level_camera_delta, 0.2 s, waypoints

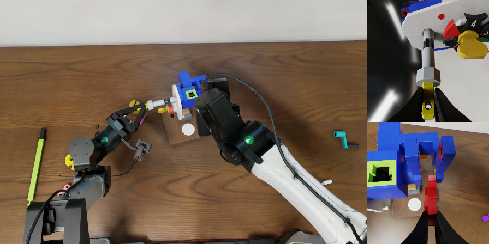R 75 677 311, -12 72 69, 99 1 16, 7. L -109 684 317, 71 -11 70, -8 97 24, 11. Camera 932, 0 93 38, 100 0 0

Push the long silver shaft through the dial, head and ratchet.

R499494507501503500493 L500500500500500500489
